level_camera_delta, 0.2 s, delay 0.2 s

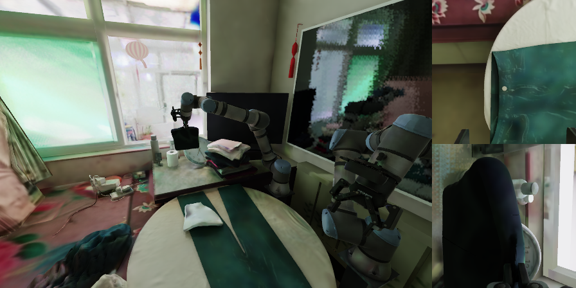R -234 315 1244, -20 72 66, -23 -69 68, 9. L 367 373 369, -45 88 -16, -33 0 94, 88. Camera 792, 0 35 94, 100 0 0

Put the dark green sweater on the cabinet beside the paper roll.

R389630518496480498491
